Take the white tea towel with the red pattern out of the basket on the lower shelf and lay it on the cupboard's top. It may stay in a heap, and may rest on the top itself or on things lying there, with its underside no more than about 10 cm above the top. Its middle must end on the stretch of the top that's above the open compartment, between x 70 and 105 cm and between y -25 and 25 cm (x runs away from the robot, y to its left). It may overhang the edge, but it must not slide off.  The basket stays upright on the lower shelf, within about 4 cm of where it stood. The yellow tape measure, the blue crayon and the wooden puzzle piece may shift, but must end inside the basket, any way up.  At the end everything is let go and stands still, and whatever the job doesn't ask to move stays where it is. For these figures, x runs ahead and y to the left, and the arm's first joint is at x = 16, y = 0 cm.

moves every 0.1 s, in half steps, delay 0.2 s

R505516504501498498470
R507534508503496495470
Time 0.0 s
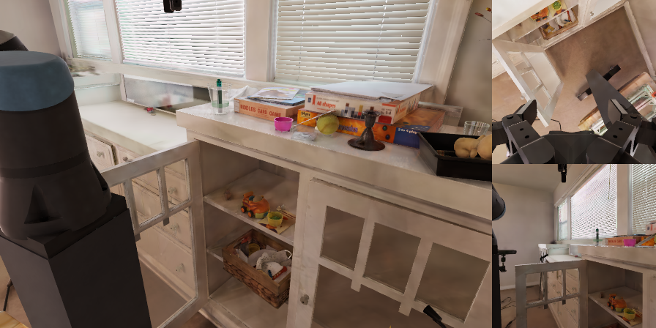C523 R462488426499600501538502407085

R514566513506494492472
R517586517507492490487
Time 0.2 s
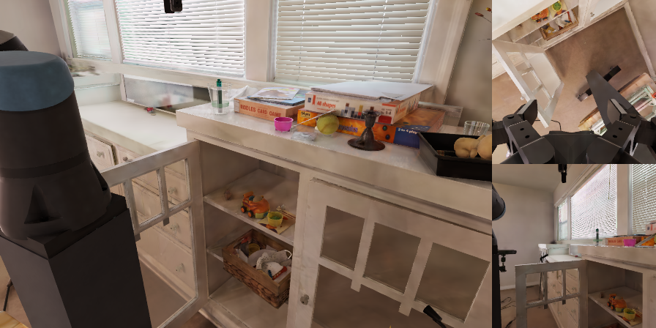C523 R463490426500600502539502408069

R522616524509488486500
R527630528508486484500
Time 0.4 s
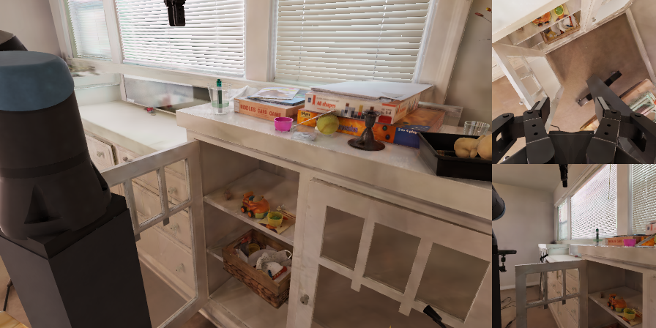C523 R465497428503600505541503409055

R528644529510484483500
R528644529510484483500
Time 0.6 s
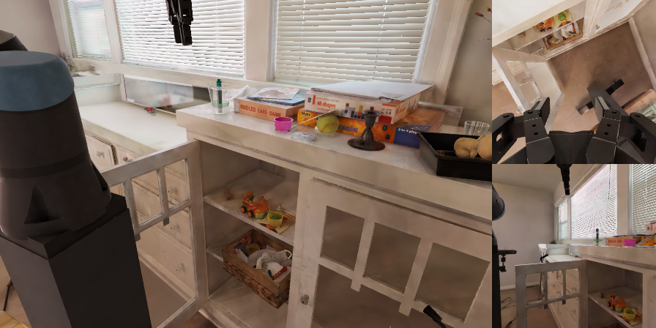C523 R467508431509599508545504411055

R527646528510484483500
R527644528508486482500
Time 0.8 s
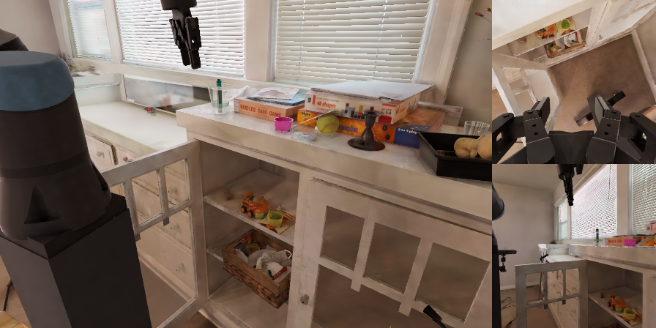C523 R470520434514598513549504413055

R525644527510486483500
R525646527510486483500
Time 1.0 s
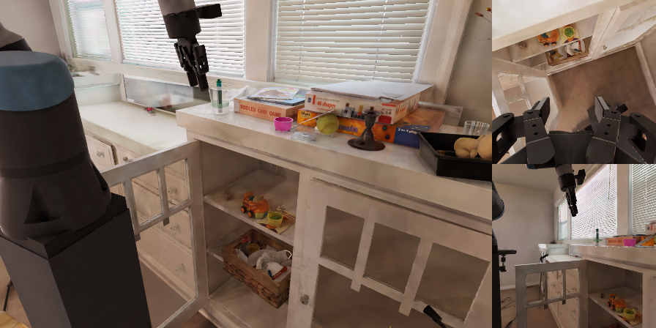C523 R473533437520597517554504416055

R525646527509486485500
R525646527508486484500
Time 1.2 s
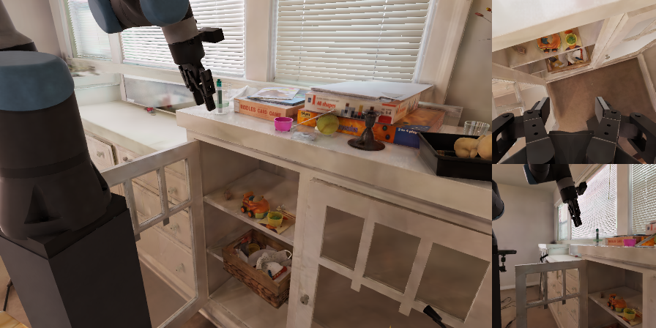C523 R476545440525594522557504418055

R523644526509488485500
R523644526509488485500
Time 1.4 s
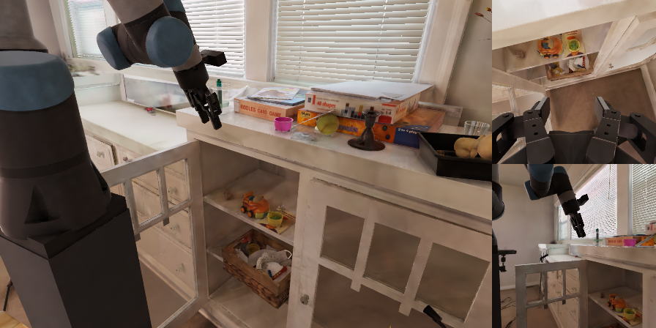C523 R479558443529592526561503421055

R523644526509490486500
R525642527508490488500
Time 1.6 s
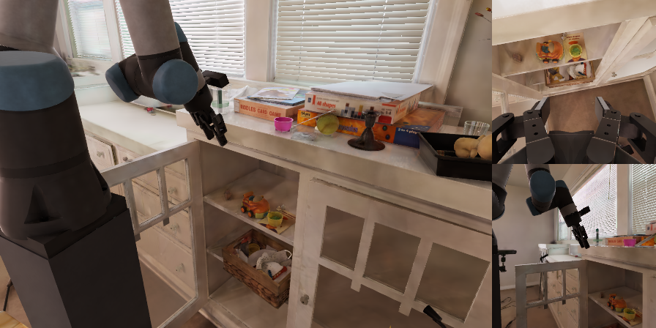C523 R482571446533589530564503423055

R524642529508492488500
R524640529508492488500
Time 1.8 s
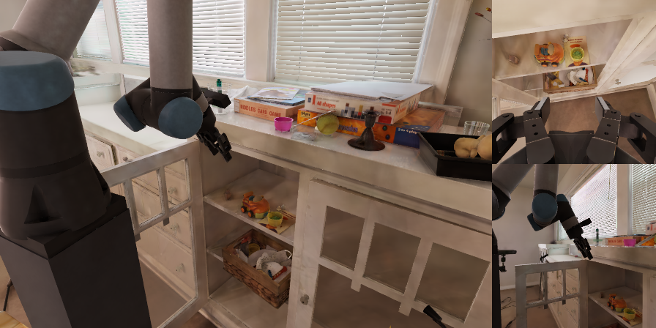C523 R485584449536587534566502425055

R524642529508494488500
R526642530507494490500
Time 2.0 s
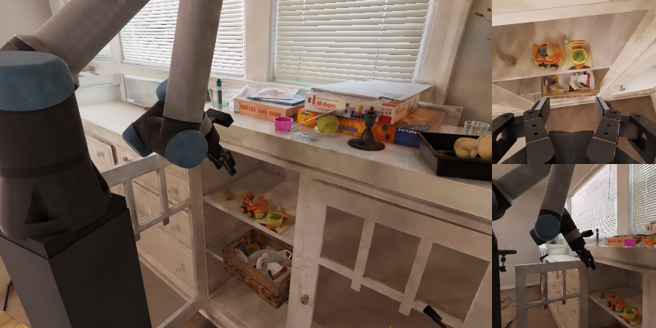C523 R487596452539584537568501427055

R526642530509496491500
R523642531509496491500
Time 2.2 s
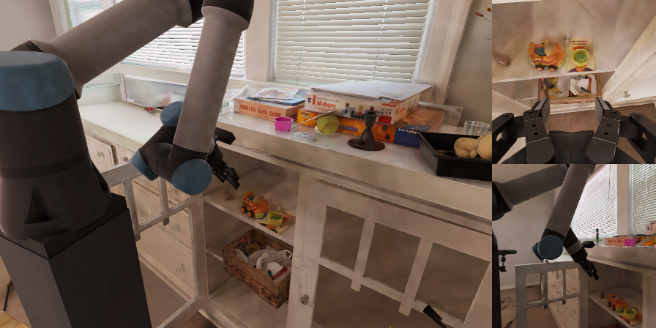C523 R490609454541582540570500428055

R523642531509498491500
R523642531506500492500
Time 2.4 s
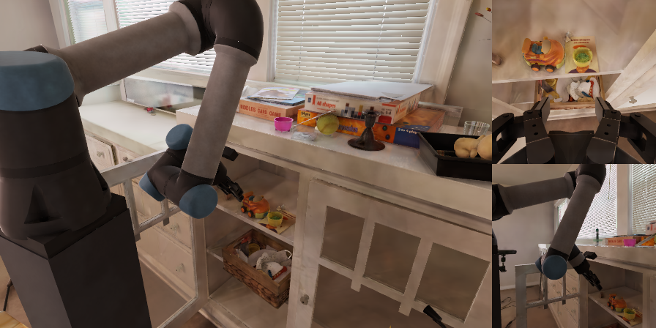C523 R493622458543579543570500429055

R524640529505500494500
R524640529507500494500
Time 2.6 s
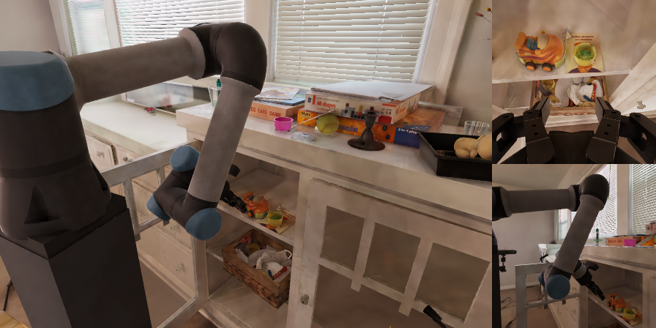C523 R495635461546577545571500429055

R522638528508500493500
R522638528508500493500
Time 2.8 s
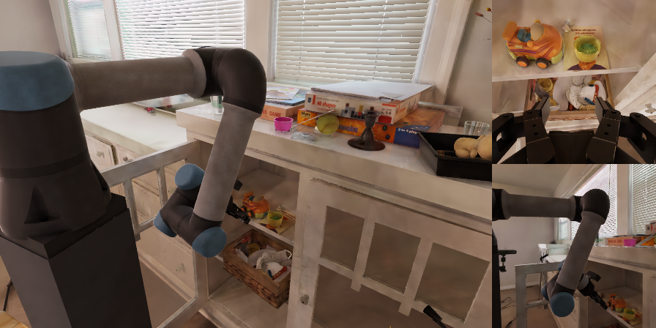C523 R498647464547575547571500429055

R519624525505500494500
R517612521504500495500
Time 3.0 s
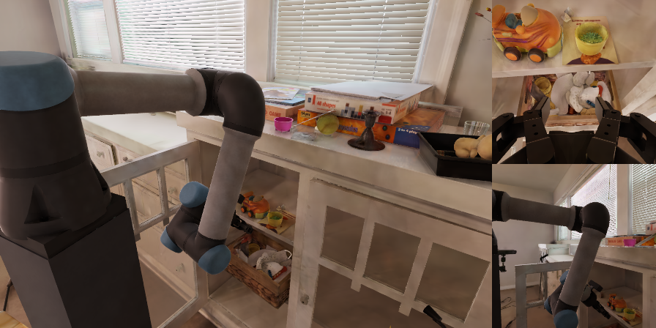C523 R500659467549572549571500429055

R512588517
R509576513504500497500
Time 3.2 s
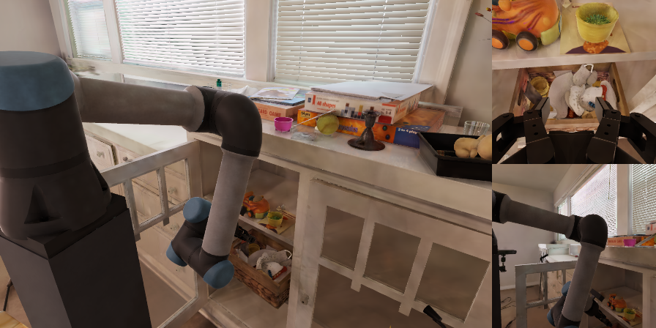C523 R503669469551570550571500429055

R505554509
R502542505
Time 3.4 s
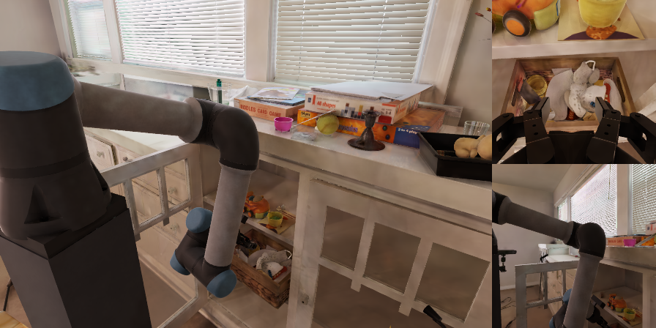C523 R504676471551569551571500429055

R497522501
R496512498
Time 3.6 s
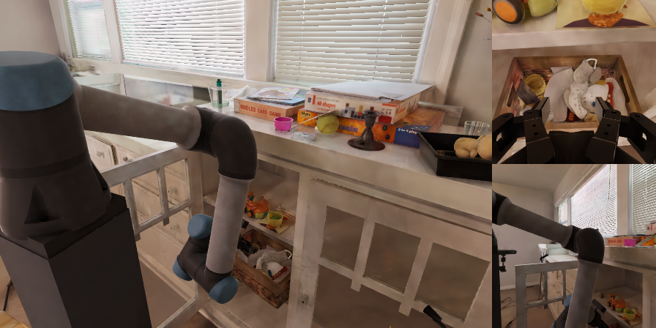C523 R505680472552568552571500429055

R495506496
R495506496
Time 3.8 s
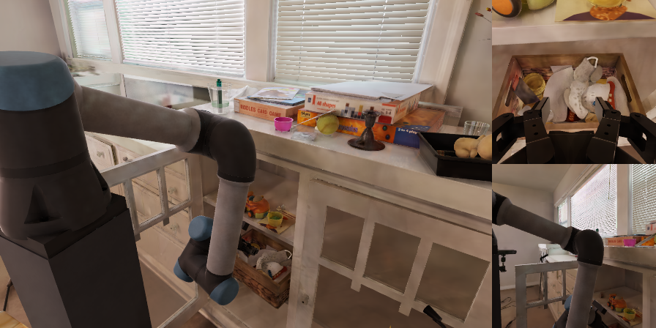C523 R505681472552568552571500429055

R497504496
hold
